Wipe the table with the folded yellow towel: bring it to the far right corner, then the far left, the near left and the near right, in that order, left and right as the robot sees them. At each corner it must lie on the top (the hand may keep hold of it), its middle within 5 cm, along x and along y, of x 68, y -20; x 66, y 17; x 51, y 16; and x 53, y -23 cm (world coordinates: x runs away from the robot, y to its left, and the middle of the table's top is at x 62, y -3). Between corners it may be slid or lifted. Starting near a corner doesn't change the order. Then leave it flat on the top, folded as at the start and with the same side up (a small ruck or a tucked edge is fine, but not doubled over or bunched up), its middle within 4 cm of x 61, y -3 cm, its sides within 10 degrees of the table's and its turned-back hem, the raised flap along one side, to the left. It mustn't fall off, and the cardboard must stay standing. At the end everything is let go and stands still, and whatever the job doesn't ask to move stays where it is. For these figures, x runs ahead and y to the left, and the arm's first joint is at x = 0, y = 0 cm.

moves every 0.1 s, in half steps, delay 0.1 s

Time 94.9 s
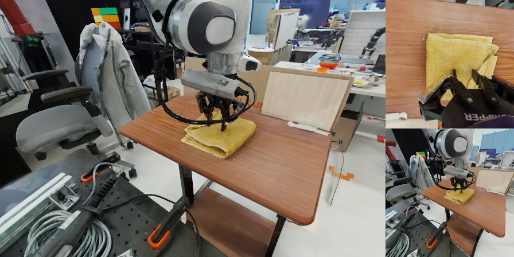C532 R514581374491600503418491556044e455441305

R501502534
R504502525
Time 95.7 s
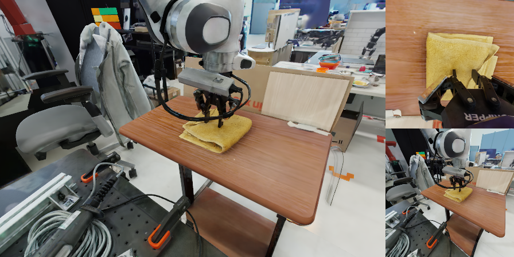C532 R514581378492600504418491557044e455442306

R502502505
hold
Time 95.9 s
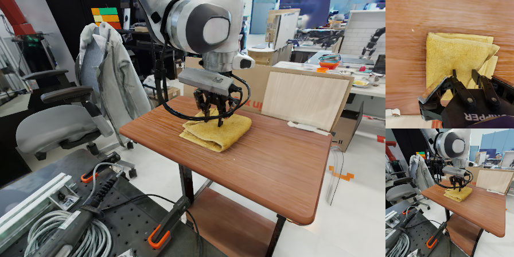C532 R514581378492600504418491557044e455443306

hold
hold
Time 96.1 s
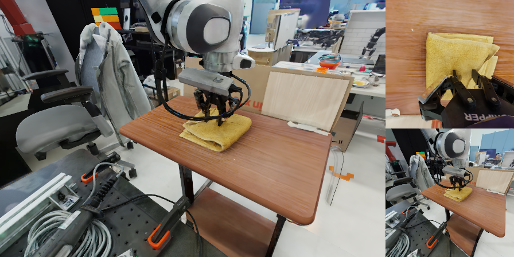C532 R514581379491600504418491557044e456443306

hold
hold
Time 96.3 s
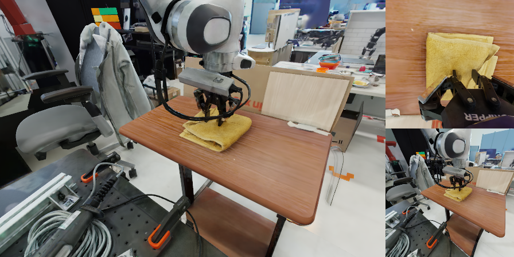C532 R514581379492600504418491557044e456443306

hold
hold
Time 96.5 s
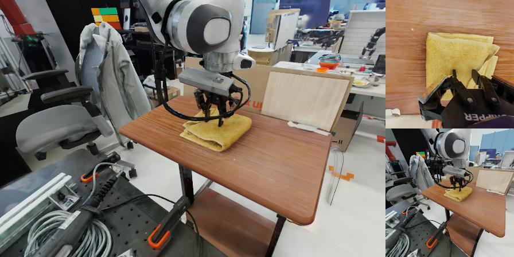C532 R514581379492600505418491557044e456443306

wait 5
R499490497
R499480497
R499450496500500500540
R499420496500500500540
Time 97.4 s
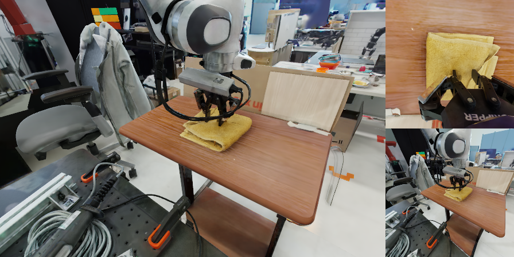C532 R515581379492600505418491557046e456442306

R493386489497500501540
R483364482497500501532
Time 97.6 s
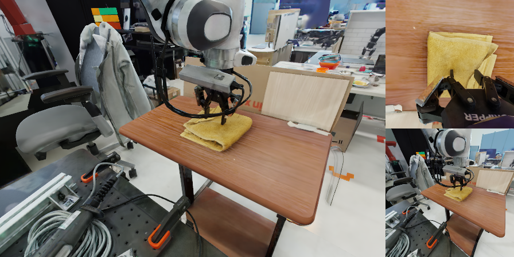C532 R515576379493600505418491556065e454440304

R476358473497502503523
R467364466497502503515
